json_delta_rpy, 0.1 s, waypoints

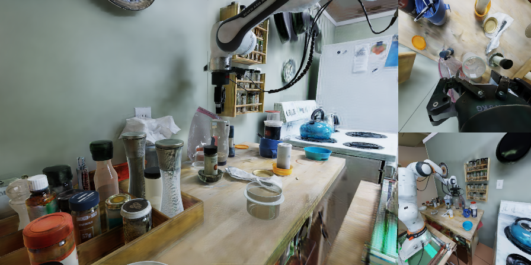R 609 50 224, -1 0 -100, -51 86 0, 87. Camera 79 723 301, 68 -70 -19, -72 -70 0

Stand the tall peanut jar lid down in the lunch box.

{"arm": {"position": {"x": 0.3, "y": 0.4, "z": -19.1}, "rotation": {"roll": 0.2, "pitch": -0.2, "yaw": 0.0}}}
